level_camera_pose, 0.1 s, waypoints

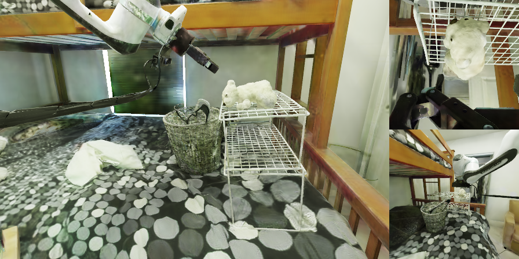R 71 30 722, 78 62 -8, 11 -1 99, 88. Camera 505, 0 30 95, 100 1 0
R518508430578562492511499599088

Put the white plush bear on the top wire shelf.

R517509429576564491511500599088
